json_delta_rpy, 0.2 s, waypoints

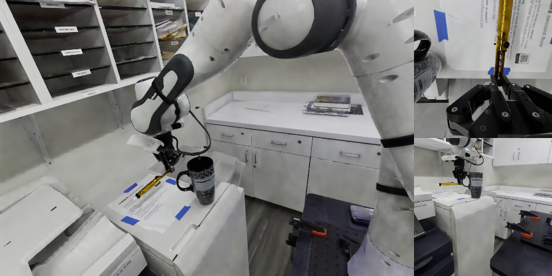R 659 -60 82, 2 -3 -100, 100 -5 2, 18. Camera 174 403 518, 48 -75 -45, -87 -48 -12

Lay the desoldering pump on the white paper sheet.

{"arm": {"position": {"x": 2.8, "y": 5.9, "z": -9.3}, "rotation": {"roll": 1.5, "pitch": 1.3, "yaw": -0.5}, "grip": 0.00}}
